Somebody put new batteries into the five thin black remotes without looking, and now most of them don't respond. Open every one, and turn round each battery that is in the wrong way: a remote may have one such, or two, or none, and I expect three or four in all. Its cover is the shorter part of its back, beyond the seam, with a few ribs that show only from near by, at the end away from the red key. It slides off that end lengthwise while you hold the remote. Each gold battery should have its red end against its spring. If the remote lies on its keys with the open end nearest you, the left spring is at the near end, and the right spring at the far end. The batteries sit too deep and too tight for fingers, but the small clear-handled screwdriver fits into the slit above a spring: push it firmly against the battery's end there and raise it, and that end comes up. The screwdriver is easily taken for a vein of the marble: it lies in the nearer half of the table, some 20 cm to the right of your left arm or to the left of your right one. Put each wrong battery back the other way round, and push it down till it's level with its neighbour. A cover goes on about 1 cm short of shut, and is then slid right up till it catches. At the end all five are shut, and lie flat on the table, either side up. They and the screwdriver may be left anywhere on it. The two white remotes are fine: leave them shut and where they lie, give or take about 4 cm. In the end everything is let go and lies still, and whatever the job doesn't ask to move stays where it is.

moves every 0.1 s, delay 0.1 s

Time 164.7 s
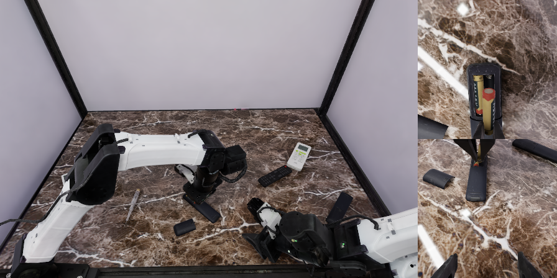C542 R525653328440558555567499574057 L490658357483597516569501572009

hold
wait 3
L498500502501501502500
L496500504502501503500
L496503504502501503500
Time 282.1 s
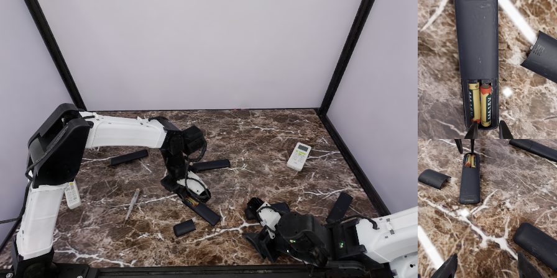C542 R526653329442559557569499572057 L479660356515597483436497424018

L501488499502500500500
L502484499503500500500
L507485496506500503500
L510485495509499506500
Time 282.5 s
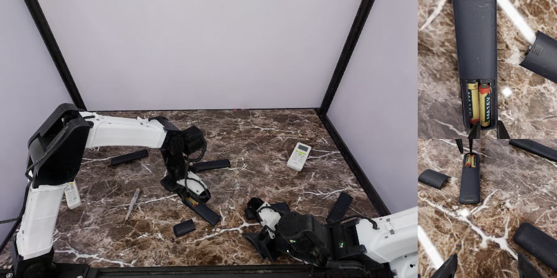C542 R526653329442559557569499572057 L478660356514597483436496424017

L513485494511499508500
L510488496510498506500
L506492499508497507500
L502495501508496508500
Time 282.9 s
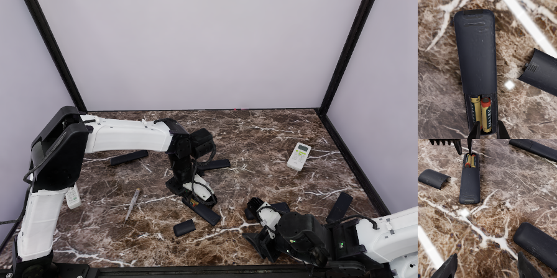C542 R526653329442559557569499572057 L483657352509599490434498425017

L504495500508496508500
L505497498508497508500
L506498495508498509500
L504498498507498507500
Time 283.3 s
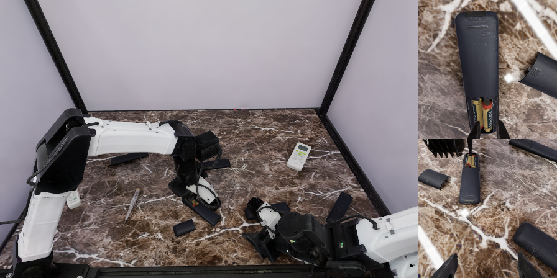C542 R526653329442559557569499572057 L484657352503600495435498424017

L502497501505497505500
L499496503504497503500
L499495504503497502500
L500495504503498502500
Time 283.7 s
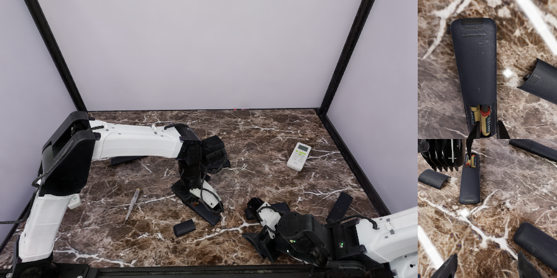C542 R526653329442559557569499572057 L485657351500600497435498424017

L500495504503498502500
L501496503503498501500
hold
hold
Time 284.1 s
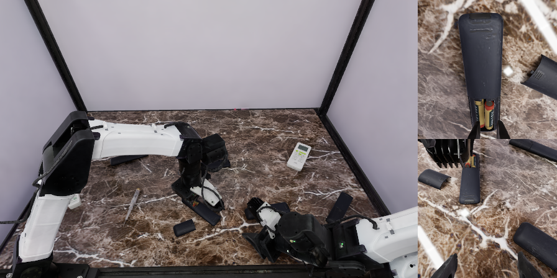C542 R526653329442559557569499572057 L485656352499600499437499422017

hold
hold
hold
hold
